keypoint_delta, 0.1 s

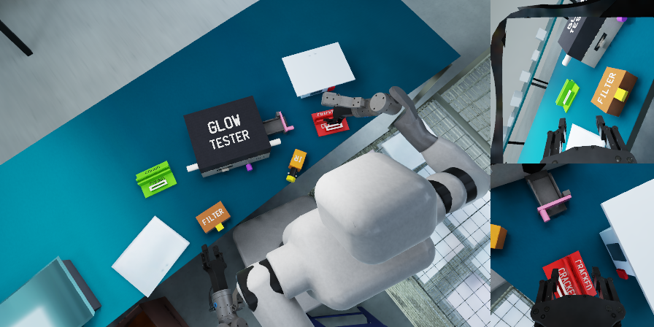R 313 1122 518, -47 83 29, 14 -25 96, 51. L -104 1111 28, -29 27 92, 59 80 -5, 47. Camera 1263, 1 96 27, 100 -1 0

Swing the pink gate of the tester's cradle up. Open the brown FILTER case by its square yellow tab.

R486505499507503501499504492 L505516503494492502507495501
